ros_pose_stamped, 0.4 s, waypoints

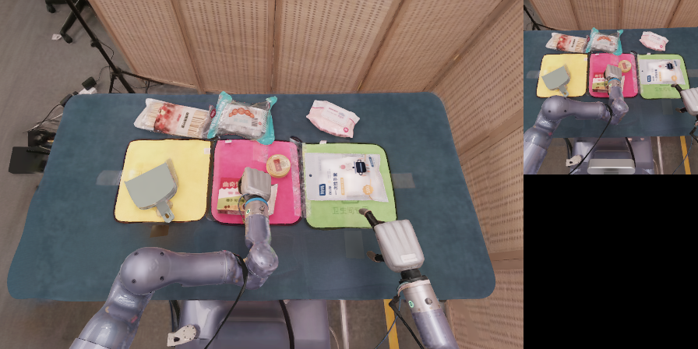R 339 -295 143, 24 56 -79, 87 25 43, 98, tips -44 65 134, -52 153 134, -59 80 103, -62 71 73, -74 69 56. L 461 -10 46, -1 -5 -100, 100 -7 -1, 95, tips 4 61 143, 14 146 150, 30 78 108, 41 74 87, 54 72 71. Camera 224 -23 829, 36 0 -93, 2 -100 1
right_pose: {position: {x: 0.3393, y: -0.2949, z: 0.1432}, orientation: {x: -0.527, y: -0.787, z: -0.316, w: 0.060}}
right_gripper: {position: 0.0978}
right_thumb: {thumb_x: -0.0436, thumb_y: 0.0650, thumb_z: 0.1338}
right_index: {index_x: -0.0521, index_y: 0.1531, index_z: 0.1339}
right_middle: {middle_x: -0.0595, middle_y: 0.0803, middle_z: 0.1031}
right_ring: {ring_x: -0.0623, ring_y: 0.0705, ring_z: 0.0732}
right_little: {little_x: -0.0743, little_y: 0.0690, little_z: 0.0559}
left_pose: {position: {x: 0.4614, y: -0.0099, z: 0.0457}, orientation: {x: 0.730, y: 0.683, z: -0.022, w: 0.015}}
left_gripper: {position: 0.0948}
left_thumb: {thumb_x: 0.0040, thumb_y: 0.0614, thumb_z: 0.1426}
left_index: {index_x: 0.0140, index_y: 0.1461, index_z: 0.1501}
left_middle: {middle_x: 0.0296, middle_y: 0.0782, middle_z: 0.1079}
left_ring: {ring_x: 0.0415, ring_y: 0.0737, ring_z: 0.0873}
left_little: {little_x: 0.0545, little_y: 0.0717, little_z: 0.0706}

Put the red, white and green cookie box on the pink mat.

right_pose: {position: {x: 0.3391, y: -0.2947, z: 0.1430}, orientation: {x: -0.528, y: -0.788, z: -0.312, w: 0.062}}
right_gripper: {position: 0.1030}
right_thumb: {thumb_x: -0.0436, thumb_y: 0.0658, thumb_z: 0.1335}
right_index: {index_x: -0.0523, index_y: 0.1523, index_z: 0.1341}
right_ring: {ring_x: -0.0622, ring_y: 0.0705, ring_z: 0.0732}
left_pose: {position: {x: 0.4621, y: -0.0118, z: 0.0458}, orientation: {x: 0.730, y: 0.683, z: -0.020, w: 0.019}}
left_gripper: {position: 0.0489}
left_thumb: {thumb_x: 0.0040, thumb_y: 0.0618, thumb_z: 0.1425}
left_index: {index_x: 0.0140, index_y: 0.1460, index_z: 0.1502}
